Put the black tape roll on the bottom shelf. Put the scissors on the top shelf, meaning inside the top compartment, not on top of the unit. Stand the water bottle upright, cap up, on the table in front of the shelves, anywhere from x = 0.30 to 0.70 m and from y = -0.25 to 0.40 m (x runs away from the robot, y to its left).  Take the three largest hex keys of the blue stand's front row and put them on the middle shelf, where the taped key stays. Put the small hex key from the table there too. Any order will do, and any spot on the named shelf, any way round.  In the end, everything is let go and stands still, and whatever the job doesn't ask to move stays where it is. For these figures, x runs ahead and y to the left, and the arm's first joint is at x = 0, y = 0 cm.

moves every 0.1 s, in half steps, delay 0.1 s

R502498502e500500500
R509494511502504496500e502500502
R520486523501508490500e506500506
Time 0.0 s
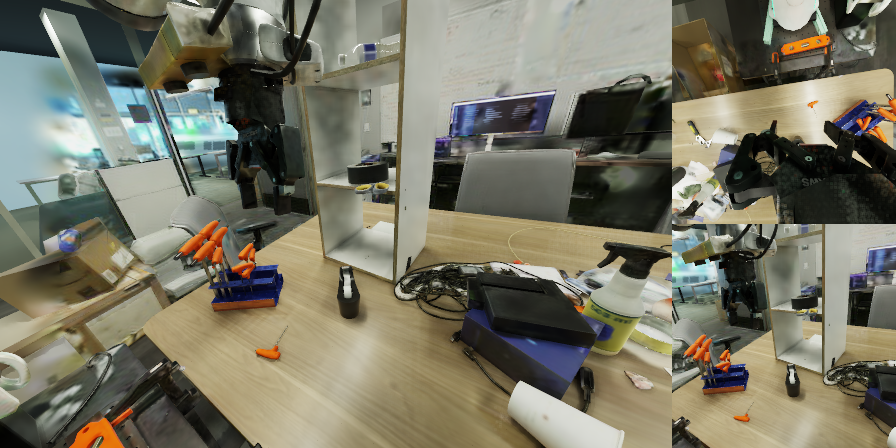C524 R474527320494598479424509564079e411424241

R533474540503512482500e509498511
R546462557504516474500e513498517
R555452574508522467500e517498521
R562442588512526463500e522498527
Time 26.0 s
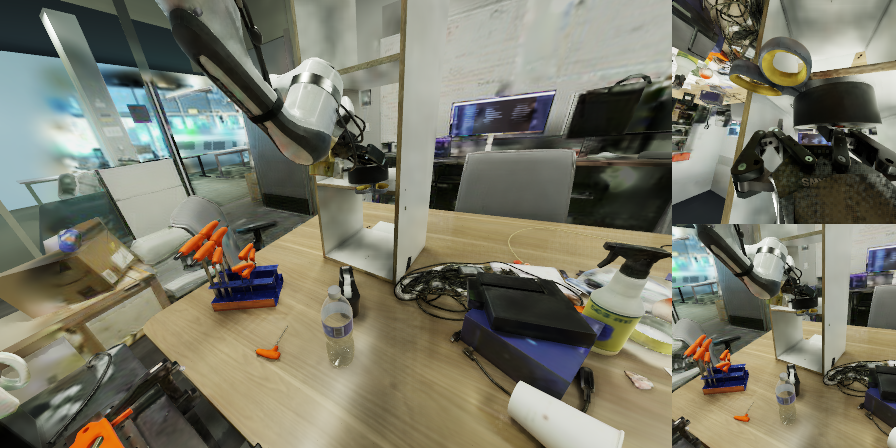C524 R531529412574555539449509585060e439444295

R505510510
R502506506
R498502504
hold
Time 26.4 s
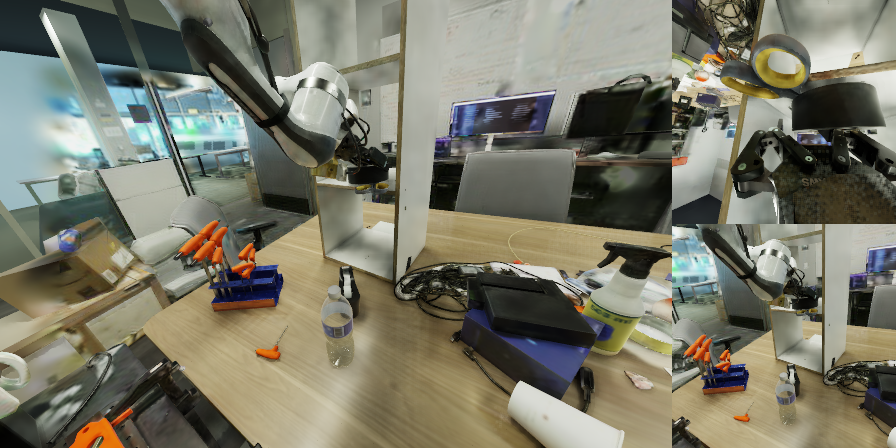C524 R532530413573556540448507585060e440446296

hold
R498498498
R498498498
R498498496
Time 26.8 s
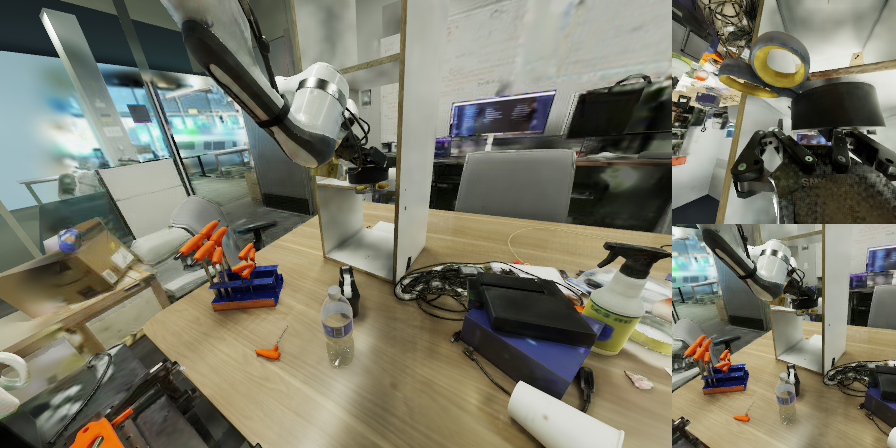C524 R532530413573556540448507585060e440446296

R498498496
R498498496
R498498496
R498498496
R498498496
R500498496
R500498496498500500460
R500498496498500500460
R498498496500500500460
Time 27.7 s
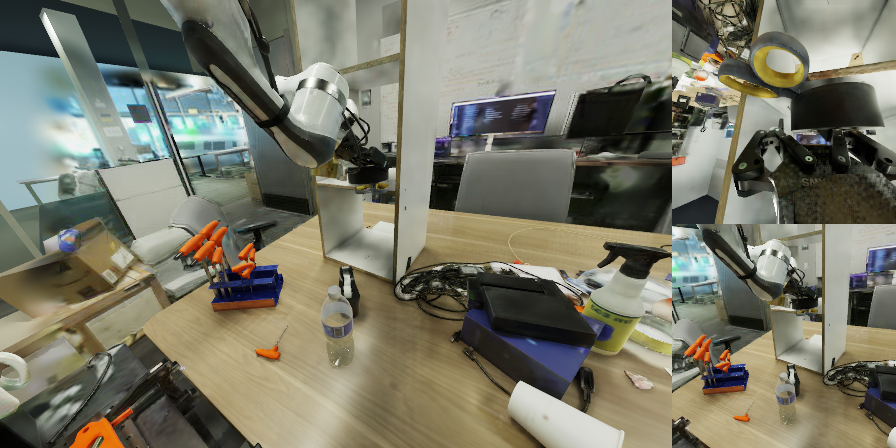C524 R532530413572556540447507585053e440446296

R498500496500500500460
R498500496500500500460
R498502496500500500468
R498502496500500500468
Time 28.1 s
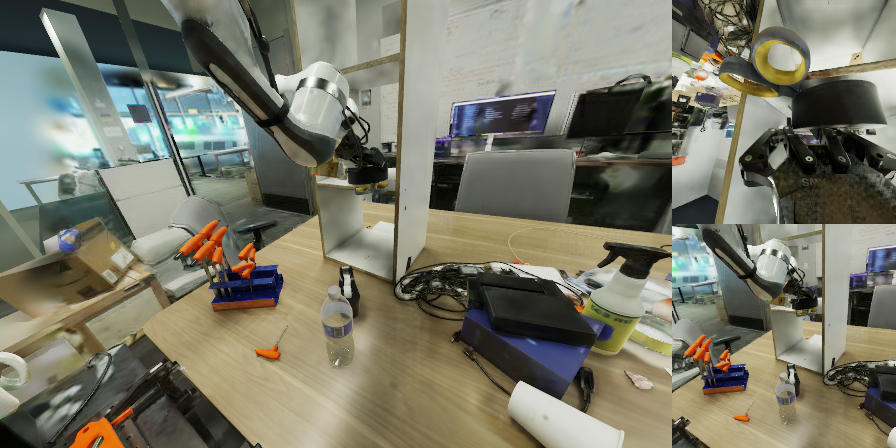C524 R532530413572556540447507585033e441446296

R498502496500500500468
R498502496
R498502496
R498502496
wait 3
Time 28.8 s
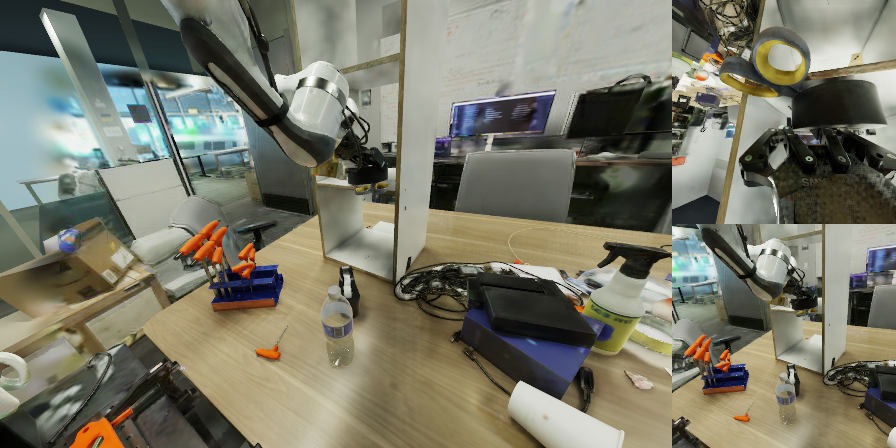C524 R532530413572556540447507585032e440446296

hold
hold
R500480502
R500458504
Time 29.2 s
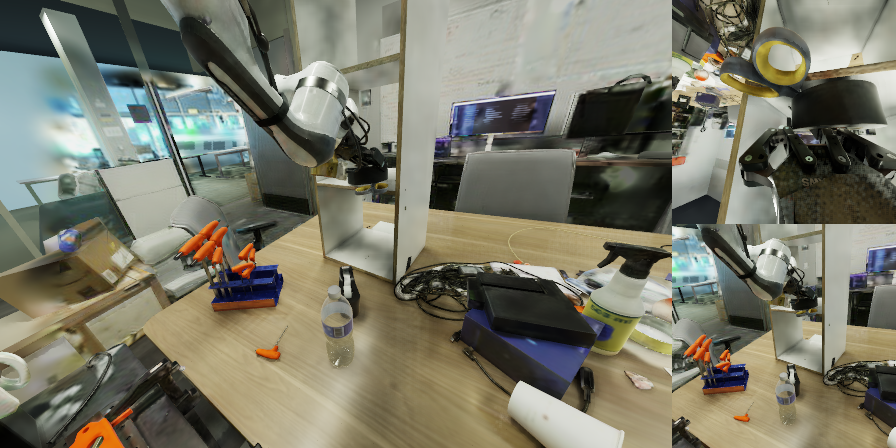C524 R532530413572556540447507585032e440445296

R486446495
R473434490
R452436475
R435444464
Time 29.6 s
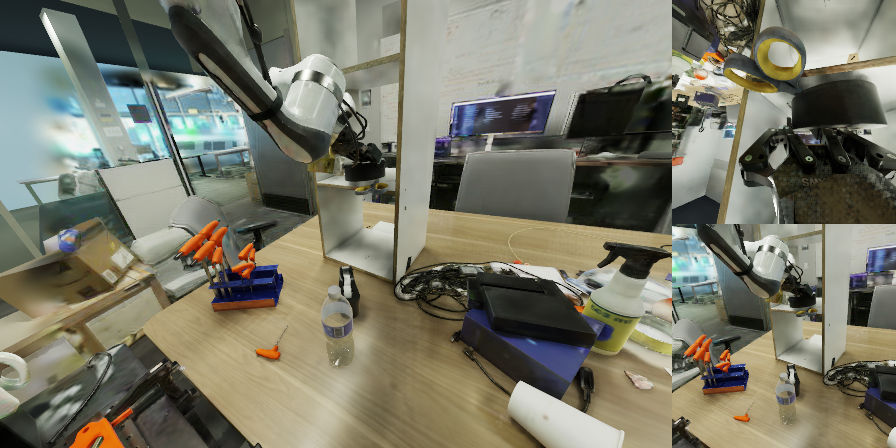C524 R529526412572556541446507584032e439443293

R425454455
R419458451
R418466449
R420470449504504498490
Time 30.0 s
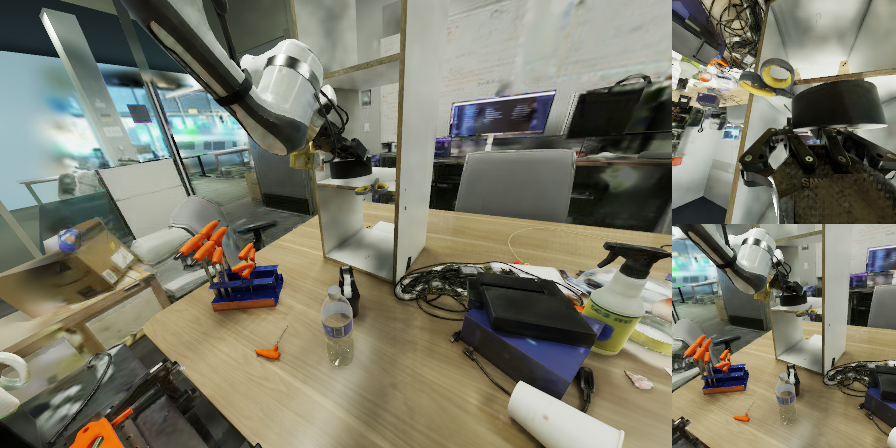C524 R517524407571558541445508583032e434437286

R426484449504504498490
R430494451504506498490
R439508454504506498490
R443518458504506498490
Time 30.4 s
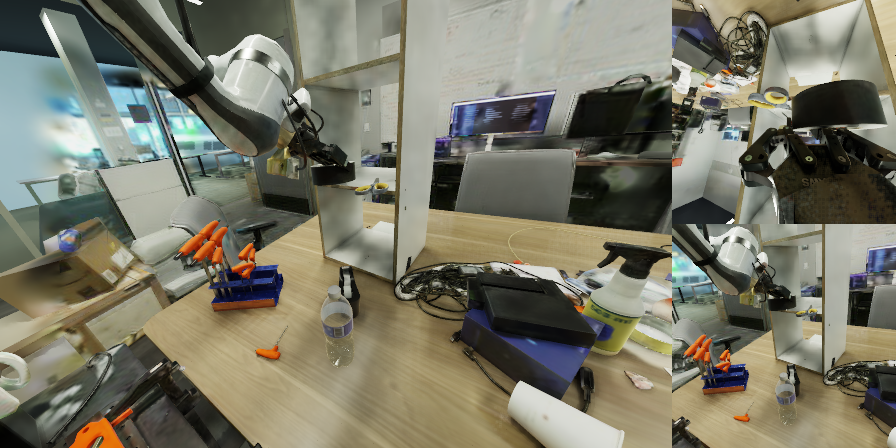C524 R504526399570558541445508583032e429432280

R454528467504506498490
R462536473504506498490
R477544488504506496490
R488550501506508496490
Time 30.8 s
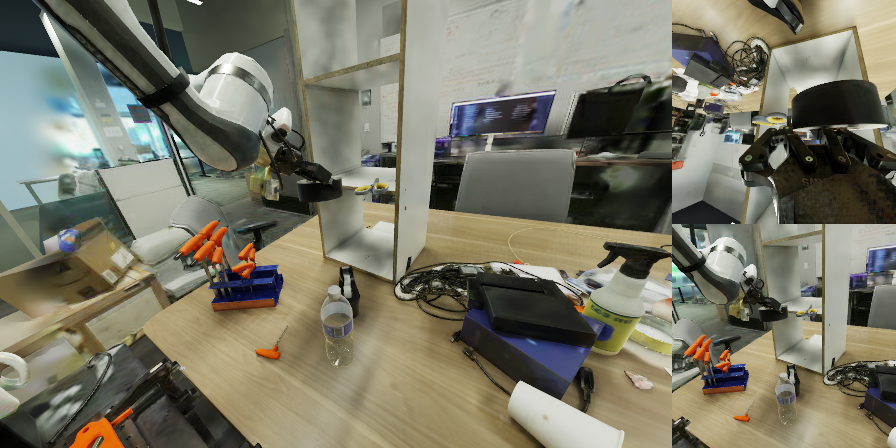C524 R495536392570560540445508583032e427431278

R503556520508508495490
R515562537508510495490
R525566550508510495490
R534566564508510495490
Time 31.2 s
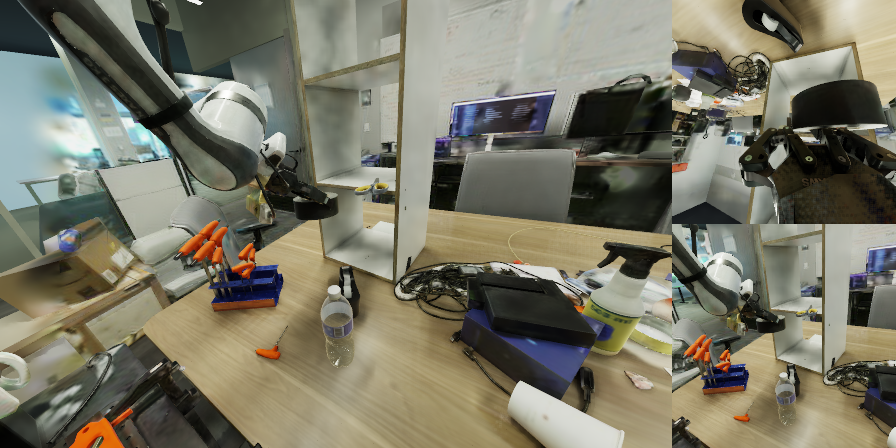C524 R492547389570560538447508585032e427433282

R541564579510510495490
R548564587510510495490
R552564591510510493490
R554564593510508493490
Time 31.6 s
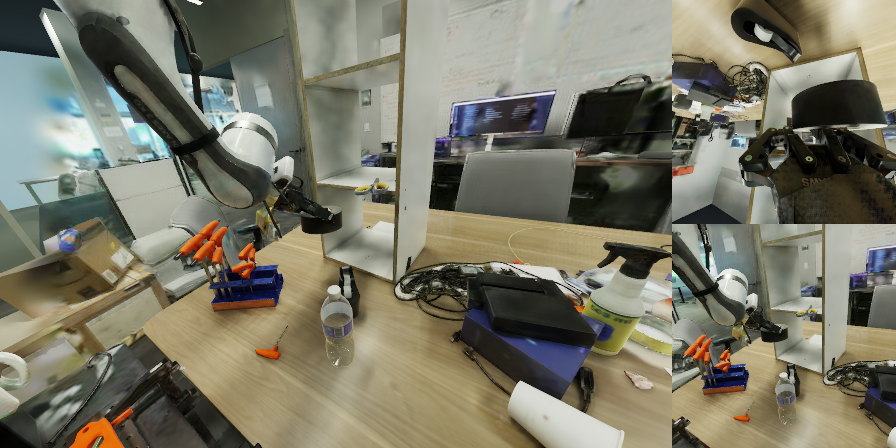C524 R494560393571561535451507587032e429439292

R554566593510508493490
R556566592510508495490
R558568590510508495490
R560568588510510495490
